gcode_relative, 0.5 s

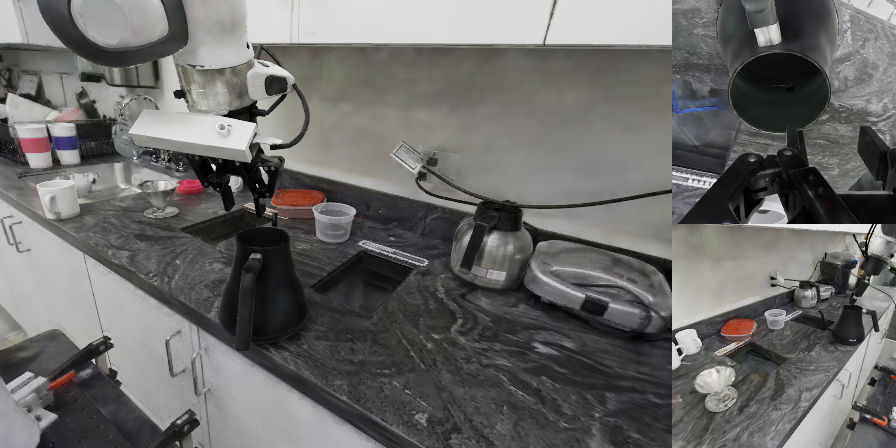R 356 -88 199, 29 15 -94, -36 93 4, 48. Camera 16 -470 380, 79 49 -38, 55 -83 7

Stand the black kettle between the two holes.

G91 G1 X-0.1 Y0.4 Z-0.2 A-0.1 B0.0 C-0.4 S48.1
